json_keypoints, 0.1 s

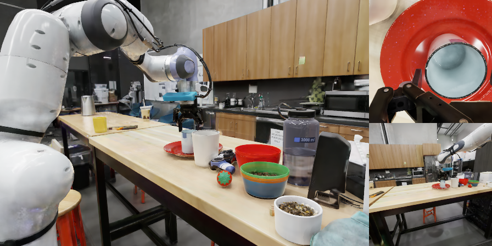R 653 3 90, 0 0 -100, 2 100 0, 88. Camera -184 -474 282, 85 51 -15, 51 -86 -4
{"arm": {"points": [653.5, 3.5, 209.6, 652.1, -50.8, 89.7, 654.2, 57.3, 89.4]}}

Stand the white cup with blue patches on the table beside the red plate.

{"arm": {"points": [647.1, 3.9, 186.9, 646.3, -50.4, 67.0, 648.3, 57.8, 66.8]}}
